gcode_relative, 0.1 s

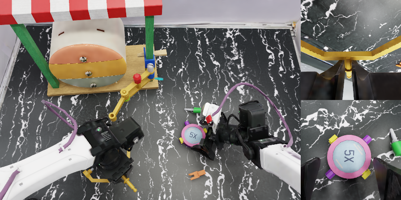R 275 -137 49, 30 81 -50, 94 -35 0, 89. L 132 94 87, 1 1 -100, 72 -70 0, 11. Camera -7 10 853, 44 1 -90, 3 -100 0

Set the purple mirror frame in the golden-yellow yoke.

T1 G91 G1 X0.8 Y0.9 Z-2.3 A0.0 B0.0 C-0.2 S89.3
T2 G91 G1 X0.0 Y0.0 Z0.0 A0.0 B0.0 C0.0 S0.0
